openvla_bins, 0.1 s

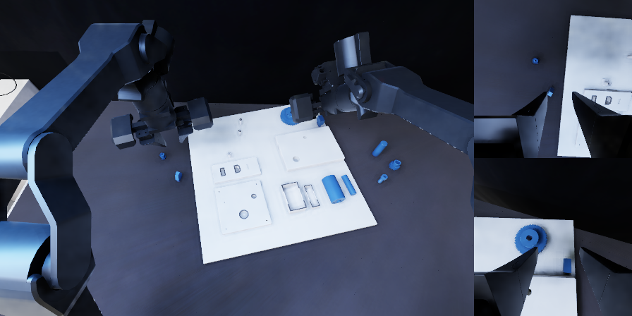R 210 -134 625, -11 -9 99, 97 -21 8, 53. L -142 -38 526, 1 42 91, 96 -25 11, 32. Camera 538, -4 -53 -85

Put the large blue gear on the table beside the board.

117 127 132 129 126 126 158 128 128 128 128 128 128 94
